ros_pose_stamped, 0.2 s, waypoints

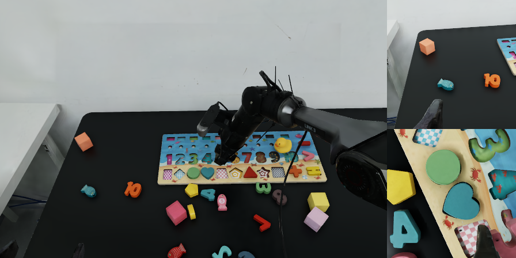R 474 -19 58, 12 30 -95, 90 -44 -3, 40. L 184 285 212, 94 -7 -33, -8 -100 -4, 100. Camera 26 40 642, 68 2 -73, -3 -100 -5
right_pose: {position: {x: 0.4741, y: -0.0189, z: 0.0576}, orientation: {x: -0.838, y: -0.520, z: -0.133, w: 0.098}}
right_gripper: {position: 0.0401}
left_pose: {position: {x: 0.1837, y: 0.2852, z: 0.2117}, orientation: {x: 0.814, y: -0.046, z: 0.579, w: 0.008}}
left_gripper: {position: 0.1004}

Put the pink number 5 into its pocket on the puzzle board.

right_pose: {position: {x: 0.4925, y: -0.0169, z: 0.0531}, orientation: {x: -0.856, y: -0.491, z: -0.139, w: 0.087}}
right_gripper: {position: 0.0000}
